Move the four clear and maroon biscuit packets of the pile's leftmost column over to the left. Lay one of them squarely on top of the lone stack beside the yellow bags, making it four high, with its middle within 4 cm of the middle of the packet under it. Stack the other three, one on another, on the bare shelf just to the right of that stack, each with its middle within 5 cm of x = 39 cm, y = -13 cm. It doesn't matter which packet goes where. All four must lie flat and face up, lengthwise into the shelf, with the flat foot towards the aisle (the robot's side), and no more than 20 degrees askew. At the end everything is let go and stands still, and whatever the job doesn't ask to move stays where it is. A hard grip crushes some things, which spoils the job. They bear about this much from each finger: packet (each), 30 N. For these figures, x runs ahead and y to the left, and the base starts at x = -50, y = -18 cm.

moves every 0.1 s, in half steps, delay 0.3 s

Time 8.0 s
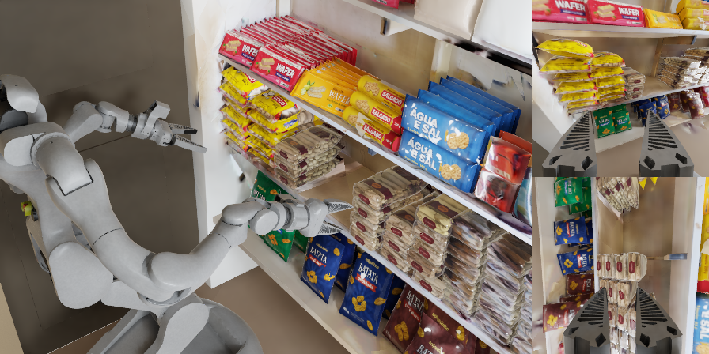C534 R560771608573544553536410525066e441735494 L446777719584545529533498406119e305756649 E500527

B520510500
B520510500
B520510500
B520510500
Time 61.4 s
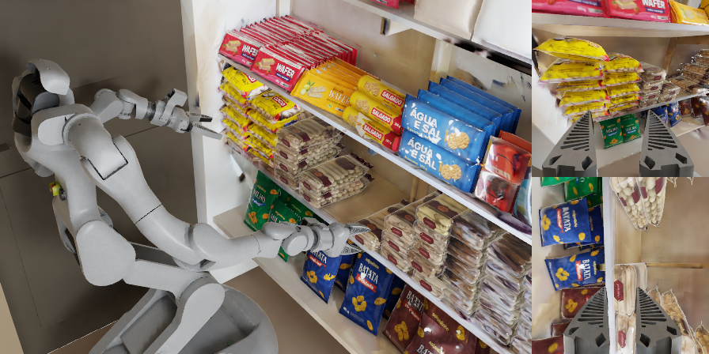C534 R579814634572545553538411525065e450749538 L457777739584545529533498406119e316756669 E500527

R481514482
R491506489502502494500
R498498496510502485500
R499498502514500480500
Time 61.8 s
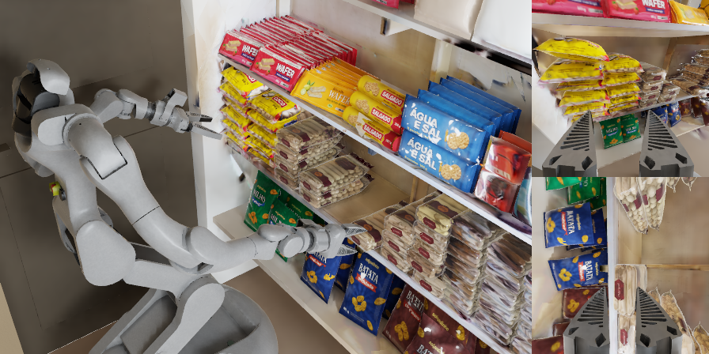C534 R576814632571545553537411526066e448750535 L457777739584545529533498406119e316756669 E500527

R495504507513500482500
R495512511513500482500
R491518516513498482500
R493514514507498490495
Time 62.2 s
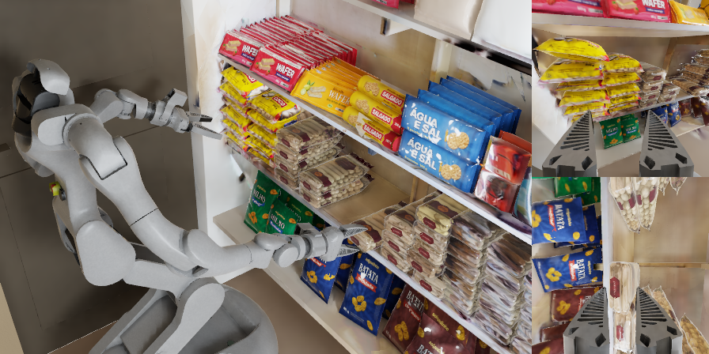C534 R578811631577531555525405517066e445752537 L457777739584545529533498406119e316756669 E500527

R492506511502498497495
R493502510500498500491
R493506507498498499491
R493506507497498501491
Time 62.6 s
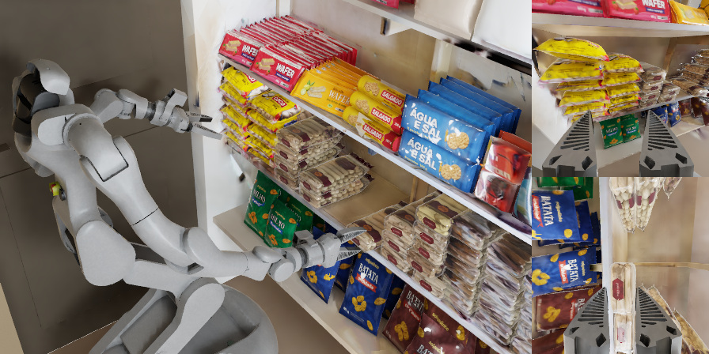C534 R577812632579521557518402511061e443754543 L457777739584545529533498406119e316756669 E500527

R493504507499498502491
R496502502500500500491
R498504496498500499491
R498502499500500500491
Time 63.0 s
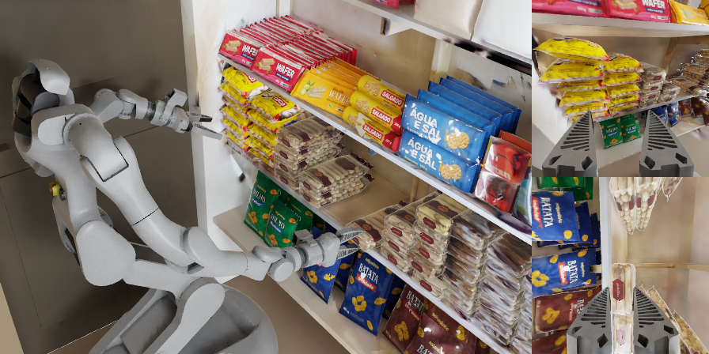C534 R576812634579521558518402511051e443754543 L457777739584545529533498406119e316756669 E500527

R498502499500500500495
R498502499500500500495
R496490502500500500495
R495480507500500500505
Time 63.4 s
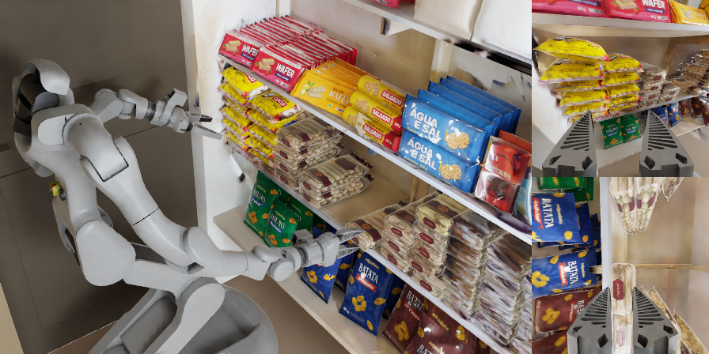C534 R576813633579521558518402512049e443754543 L457777739584545529533498406119e316756669 E500527

R497476505
R499474502
R500484500
R503492495
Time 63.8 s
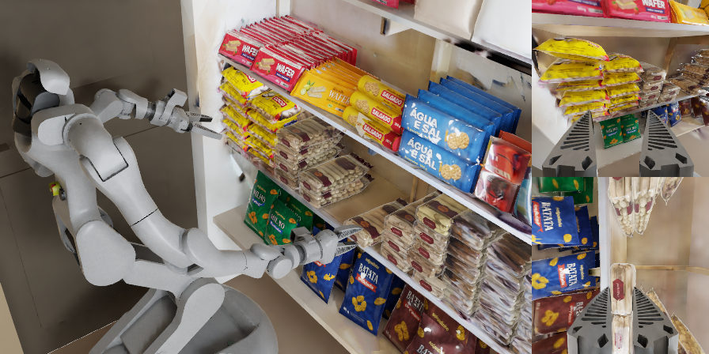C534 R575809635579521558518402512049e443754541 L457777739584545529533498406119e316756669 E500527

R505498493
R505498493
R505498496
R505498496
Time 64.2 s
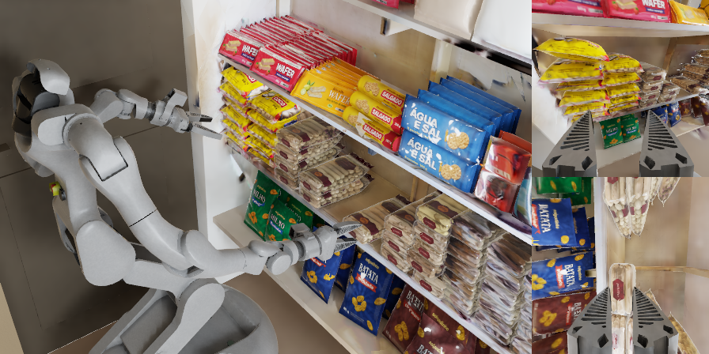C534 R574808635579521558518402512049e443754540 L457777739584545529533498406119e316756669 E500527

R504498498
R504498498
hold
hold
hold
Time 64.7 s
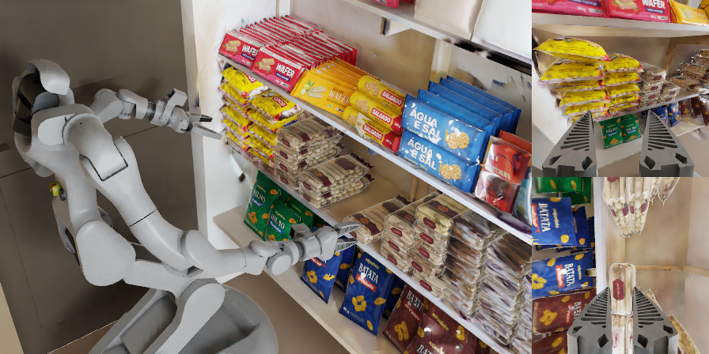C534 R575808635579521558518402512049e443754539 L457777739584545529533498406119e316756669 E500527

hold
R494486508
R490476518
R478458531
R470448540
R464436548
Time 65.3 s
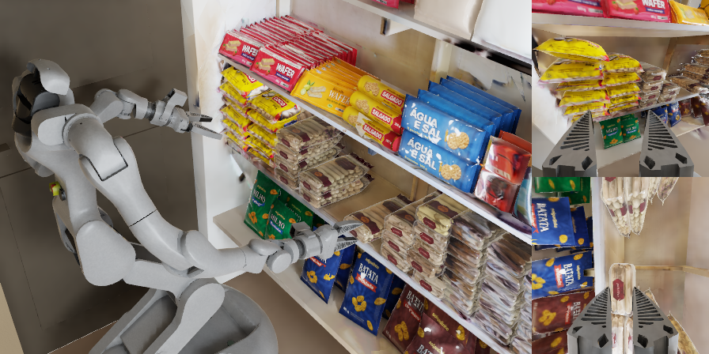C534 R575805637579521558518402511049e442754539 L457777739584545529533498406119e316756669 E500527

R463434550
R463430553
R463430553
R461434556
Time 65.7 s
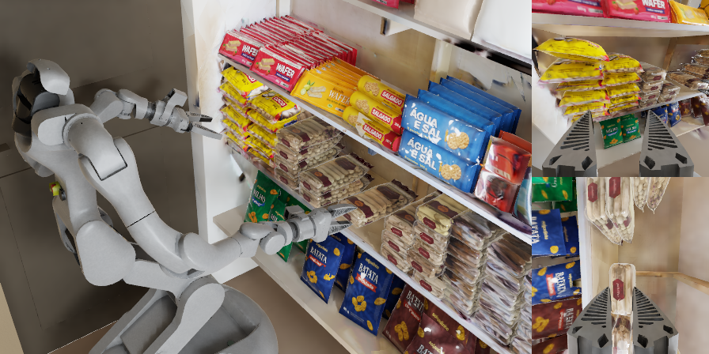C534 R569794646579521558518402512049e442754536 L457777739584545529533498406119e316756669 E500527

R458436564
R456452567501496498500
R457466570
R464480555
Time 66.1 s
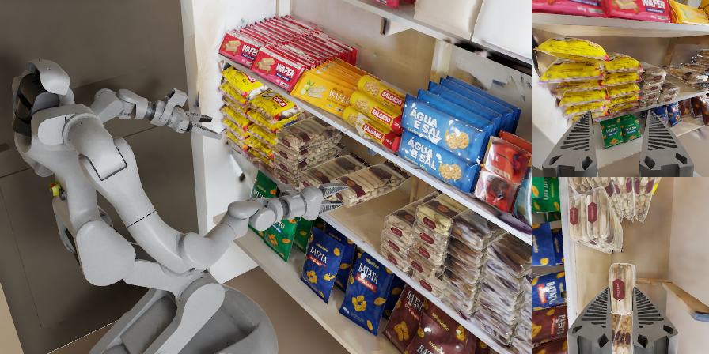C534 R562781656579522557518402512049e442754538 L457777739584545529533498406119e316756669 E500527

R466488556
R461498563
R463502557
R464500558
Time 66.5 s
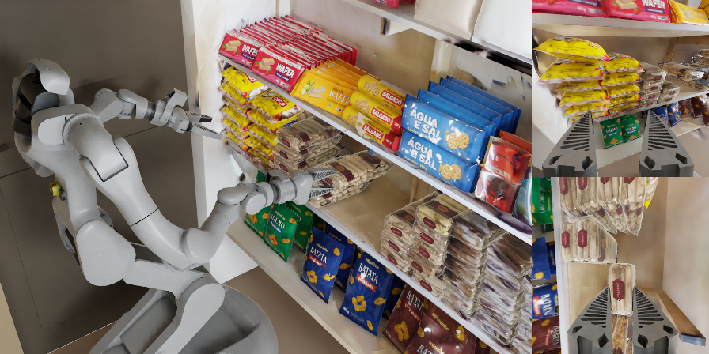C534 R555777667579521558517402512049e441755544 L457777739584545529533498406119e316756669 E500527

R464502558
R463502557
R471502545
R475508539
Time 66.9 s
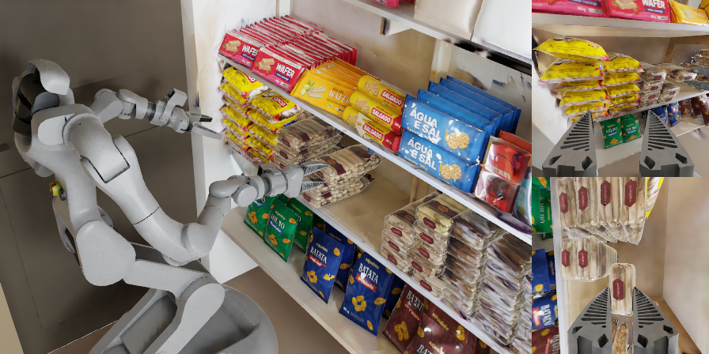C534 R548779678578521558517402512049e439757552 L457777739584545529533498406119e316756669 E500527

R480508532
R482502526
R485500521501498498500
R489498516
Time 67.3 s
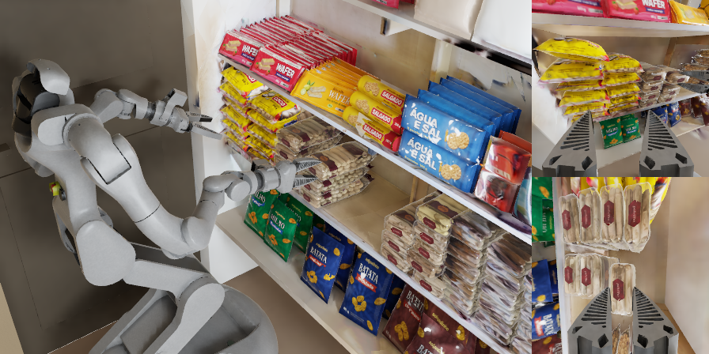C534 R544781685578522558518402512049e437758558 L457777739584545529533498406119e316756669 E500527

R491502513
R490506510
R490508510
R489512512
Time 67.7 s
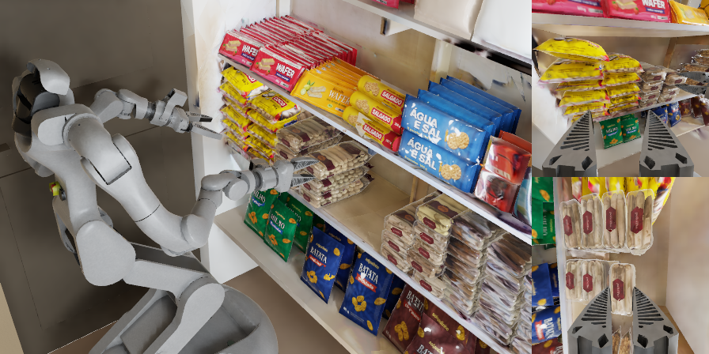C534 R543782686578522558518402512049e436758561 L457777739584545529533498406119e316756669 E500527

R488512511
R488508511
R489504509
R489504509
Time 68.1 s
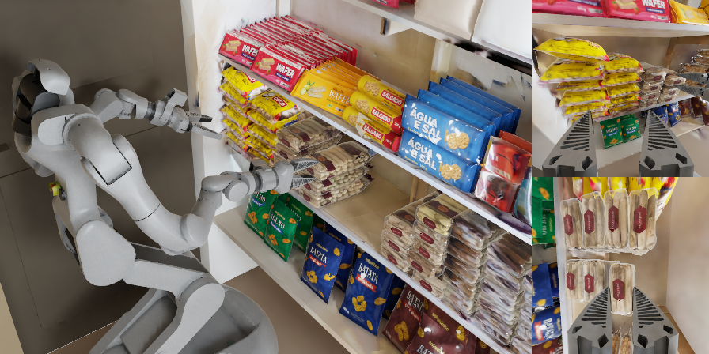C534 R543783687579521558517402512049e436758562 L457777739584545529533498406119e316756669 E500527

R489502509
R489502509
R494500505
R496500502
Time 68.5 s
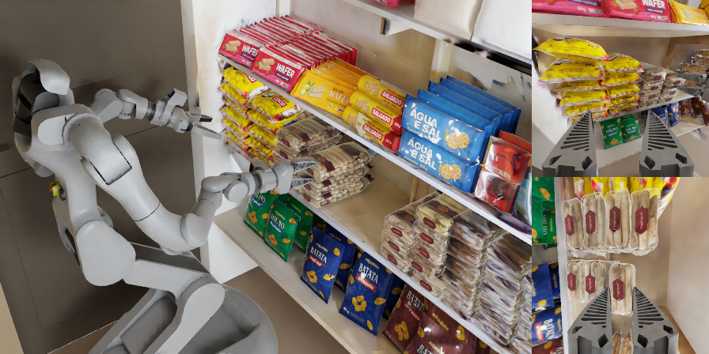C534 R542784688578521558517402512049e436758562 L457777739584545529533498406119e316756669 E500527

hold
hold
hold
hold
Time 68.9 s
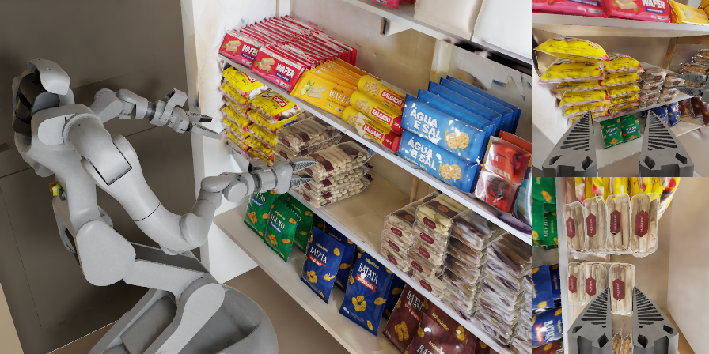C534 R542784688578521559517402512049e435758562 L457777739584545529533498406119e316756669 E500527

R498500499500500500514
R500500500500500500509
R500502500500500500505
hold
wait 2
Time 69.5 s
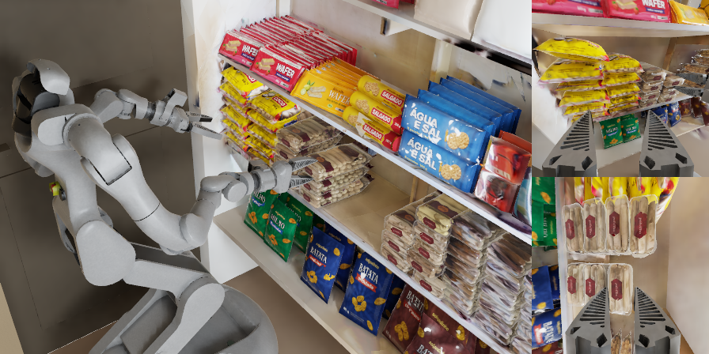C534 R542783688578521559517402512058e435758561 L457777739584545529533498406119e316756669 E500527

R492502490
R484502481
R476502471
R473502465
R469504464
R471504465
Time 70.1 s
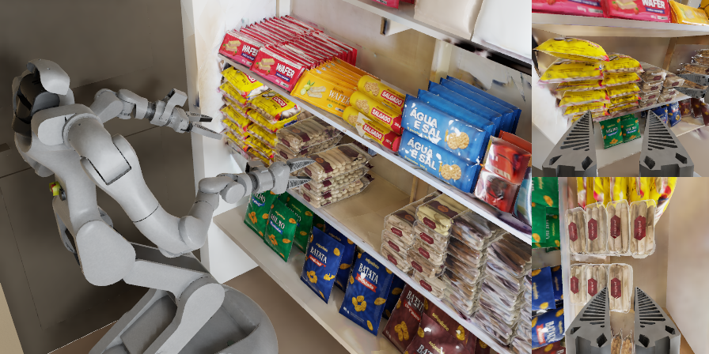C534 R538783686578520560517402511058e434759558 L457777739584545529533498406119e316756669 E500527

R474504470
R479504474
R483504479
R490504486
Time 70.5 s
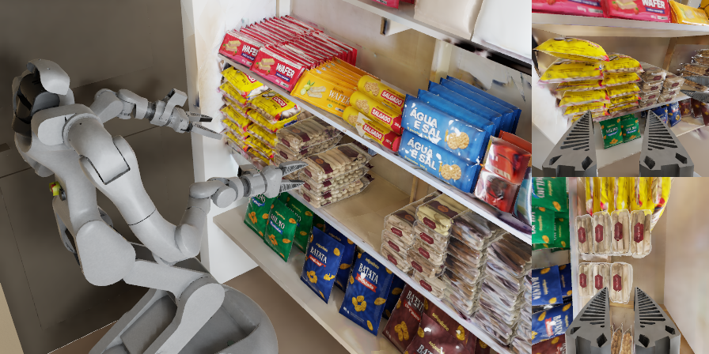C534 R532783680578520560517402511058e432760552 L457777739584545529533498406119e316756669 E500527

R494502488
R495500487
R493502485
R493502485
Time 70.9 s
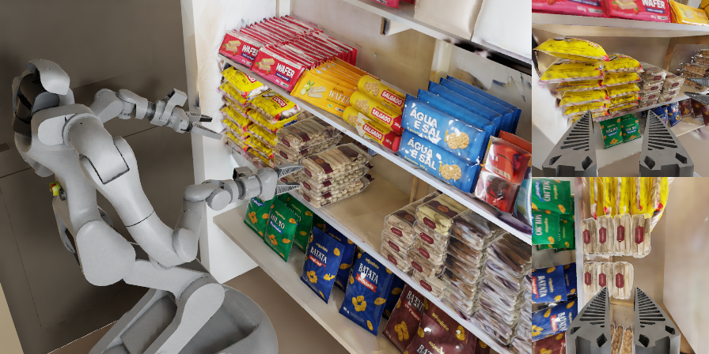C534 R529783678578520560517402511058e430760549 L457777739584545529533498406119e316756669 E500527

R492502487
R494502488
R498502492
R502500494
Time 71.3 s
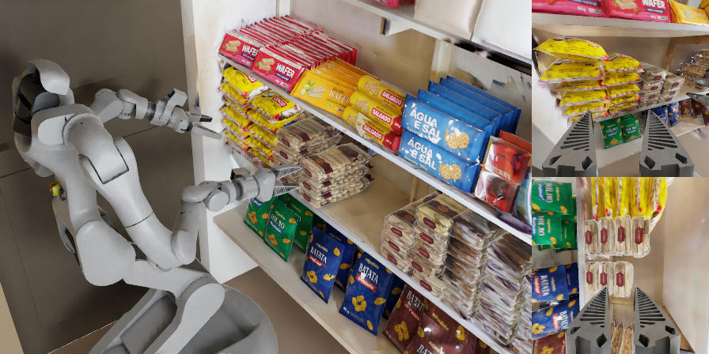C534 R527783677578520560517402511058e430761547 L457777739584545529533498406119e316756669 E500527

R502500494
R503500495
R503500495
R502500497
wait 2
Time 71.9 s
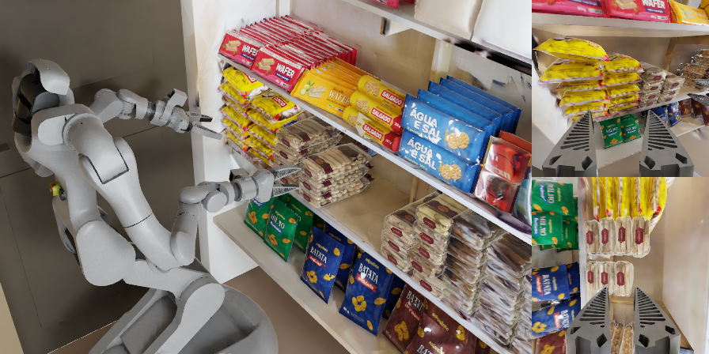C534 R527784676578521559517402512058e429761547 L457777739584545529533498406119e316756669 E500527

hold
hold
hold
hold
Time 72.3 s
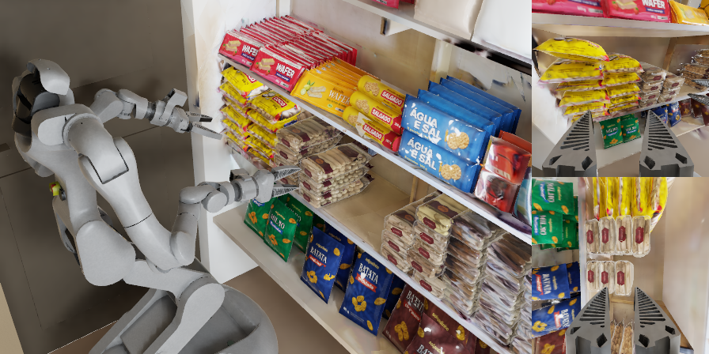C534 R527784676578521559517402512058e429761547 L457777739584545529533498406119e316756669 E500527

hold
hold
hold
hold
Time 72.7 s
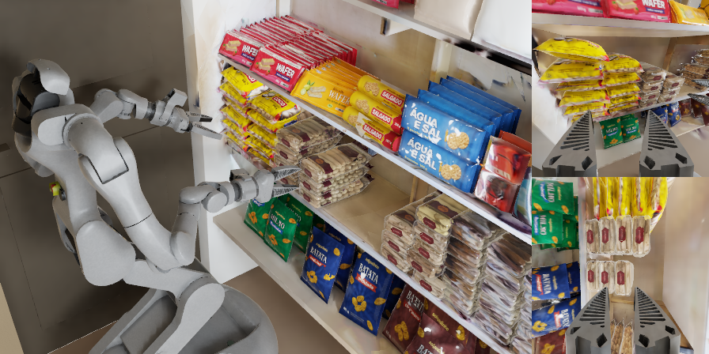C534 R527784676578521559517402512058e429761547 L457777739584545529533498406119e316756669 E500527

hold
hold
hold
hold
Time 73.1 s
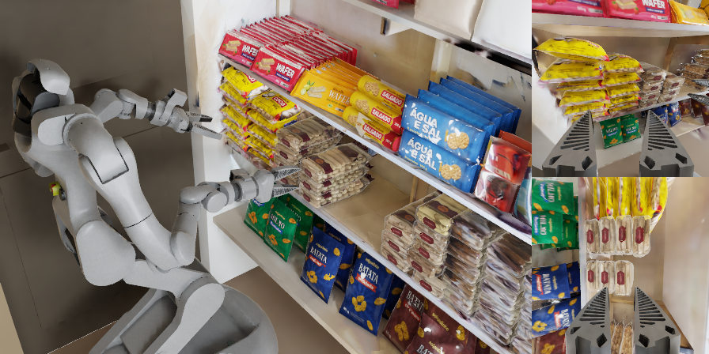C534 R527784676578521559517402512058e429761547 L457777739584545529533498406119e316756669 E500527

done
